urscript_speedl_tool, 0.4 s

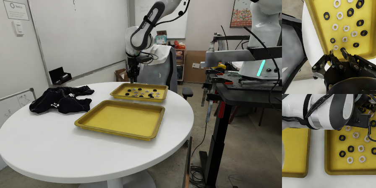R -52 281 976, 0 100 1, -50 1 -87, 39. Camera 342, 0 36 93, 100 1 0

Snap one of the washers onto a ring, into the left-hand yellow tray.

speedl(in_tool([-0.001, 0.004, 0.024, 0.00, 0.00, -0.66]), a=5)
rq_move(140)
